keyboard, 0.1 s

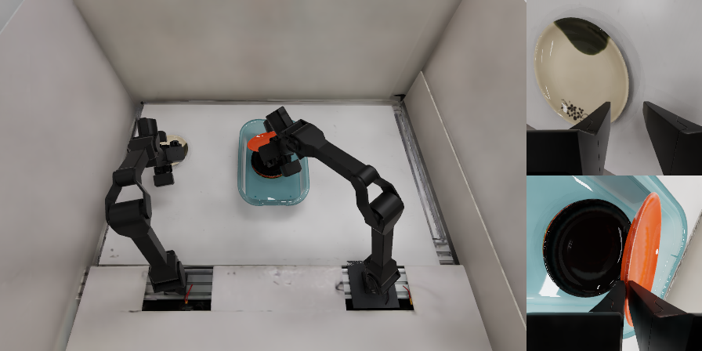R 46 792 552, -23 85 48, -35 -53 77, 2. L -355 881 550, -8 92 38, 20 39 -90, 27. Camera 948, 0 87 49, 100 0 0

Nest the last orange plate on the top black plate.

R> d1 s1 x2 L> r1 x1
